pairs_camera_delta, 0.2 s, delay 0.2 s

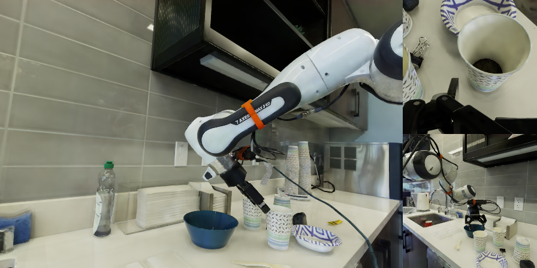R 192 233 622, 65 76 0, 9 -8 -99, 83. Camera 287, 7 -99 8

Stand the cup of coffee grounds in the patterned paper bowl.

position x=+29 y=+31 z=+2 rotation rx=+0.0 ry=-0.1 rz=+0.1
